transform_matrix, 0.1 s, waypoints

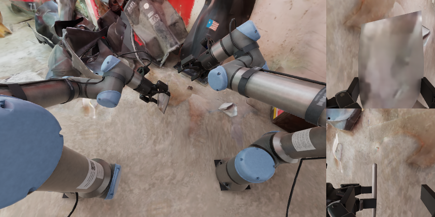R 410 -136 257, 13 61 -78, 4 -79 -61, 88. L 345 -32 161, 0 -70 -71, 0 -71 70, 82. Camera -110 6 749, 56 -5 -83, -4 -100 3
right matrix: 0.990 0.044 0.131 0.410 -0.046 -0.791 0.610 -0.136 0.130 -0.610 -0.782 0.257; gripper: 0.088
left matrix: 1.000 0.005 -0.003 0.345 0.001 -0.710 -0.704 -0.032 -0.006 0.704 -0.710 0.161; gripper: 0.082

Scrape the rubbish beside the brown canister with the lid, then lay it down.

right matrix: 1.000 0.009 0.009 0.380 0.000 -0.716 0.698 -0.086 0.013 -0.698 -0.716 0.223
left matrix: 1.000 0.005 -0.002 0.346 0.002 -0.709 -0.705 -0.031 -0.004 0.705 -0.709 0.160; gripper: 0.042
